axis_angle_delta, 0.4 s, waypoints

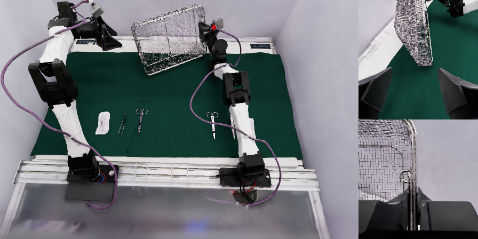R 723 -133 144, 83 40 40, 43 -90 1, 9. L 538 244 213, 39 -87 -29, -89 -43 12, 85. Camera -185 -47 869, 45 1 -89, 3 -100 0

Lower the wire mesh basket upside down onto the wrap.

right position: -2.3 -1.0 -1.4; rotation: -0.08 0.69 0.72 3.1; gripper: 0.0
left gripper: 8.6
